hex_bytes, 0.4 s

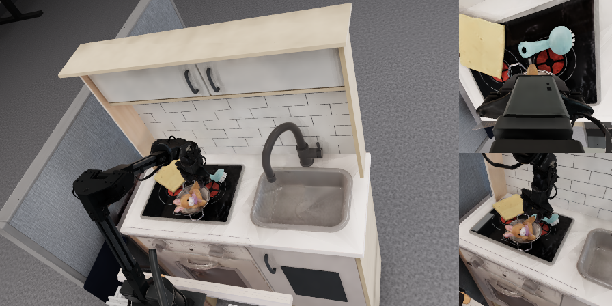R -365 783 656, -20 97 14, 84 24 -48, 33. Camera 853, -25 71 66, 95 33 0

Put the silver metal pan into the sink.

8008037FD7FF8037F65B0
